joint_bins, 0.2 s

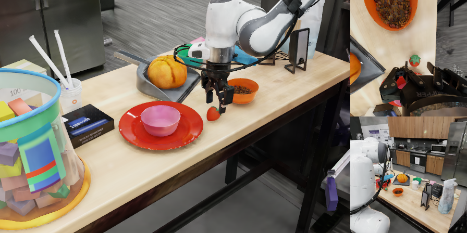R joints 5 13 31 -124 -8 136 -29, 452 327 53, -1 1 -100, -94 34 1, 68. Camera -157 1220 721, 55 -63 -55, -75 -66 0

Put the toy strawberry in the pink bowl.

129 132 126 127 124 132 130 198
